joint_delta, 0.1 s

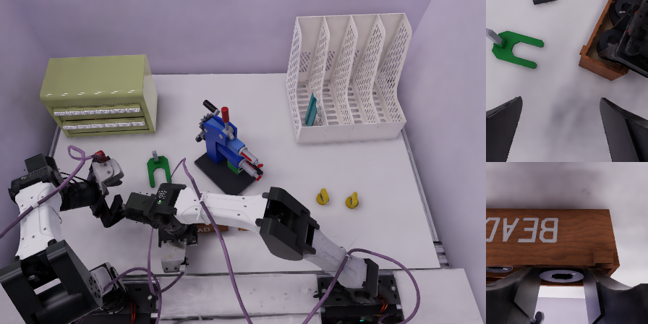R joints 73 137 120 -70 10 -110, 197 149 48, 17 0 -99, -6 100 -1, 45. L joints 27 69 47 -63 58 85, 225 280 136, 42 -74 -53, -87 -49 -1, 87. Camera -165 16 952, 51 -4 -86, -4 -100 2

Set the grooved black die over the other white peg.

R500501472531501501475 L500500500500500500499
